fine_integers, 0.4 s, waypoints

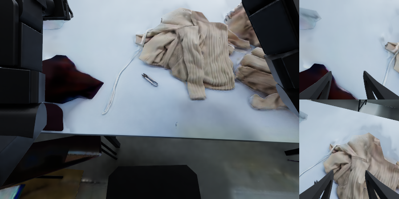R 720 -151 336, 79 28 -54, 34 -94 1, 54. L 740 331 252, 75 1 -66, 1 -100 0, 55. Base. Camera 220 27 507, 51 -1 -86, -2 -100 0
72002,-15089,33555,-25868,-4593,-14075,5445,73973,33069,25234,-28626,-192,-12899,5471,0,0,0

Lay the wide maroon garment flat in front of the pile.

72004,-15091,33560,-25877,-4575,-14089,5616,73974,33053,25218,-28633,-192,-12891,5600,-107,2026,232
